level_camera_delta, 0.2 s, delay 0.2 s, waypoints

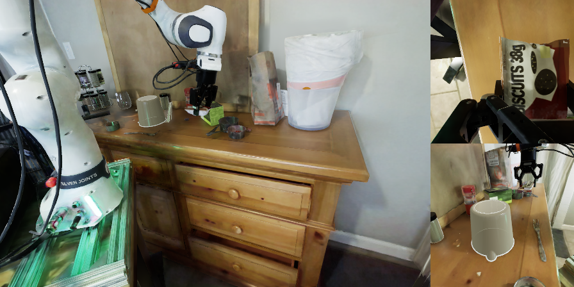R -76 270 788, -23 97 1, 55 12 83, 67. Camera 366, -4 46 88, 100 8 0

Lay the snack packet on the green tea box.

R499493500501499502501
